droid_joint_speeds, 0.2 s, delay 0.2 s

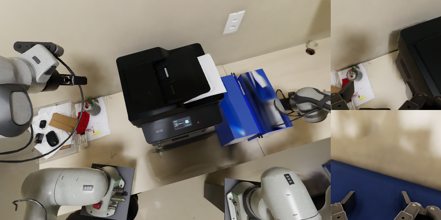R joints 110 -71 -141 -102 -10 141 25, 526 -517 61, 11 60 -79, -87 -32 -37, 80. L joints 5 -62 6 -160 0 126 8, 354 395 587, 48 -3 -88, -1 -100 3, 88. Camera 71 2 1114, 34 9 -93, 10 -99 -5

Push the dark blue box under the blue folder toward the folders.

[-0.01, 0.02, 0.00, -0.10, -0.01, 0.07, 0.02, 0.10, 0.00, 0.00, 0.00, 0.00, 0.00, 0.00, 0.00, 0.00]
